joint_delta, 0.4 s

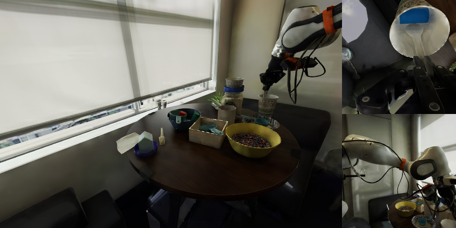R joints -27 3 -3 -110 -4 131 7, 565 -325 154, 26 -18 -95, 55 83 -1, 11. Camera 373 545 350, 69 -62 -38, -69 -72 -8

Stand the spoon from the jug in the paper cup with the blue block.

R499505499480501525495489
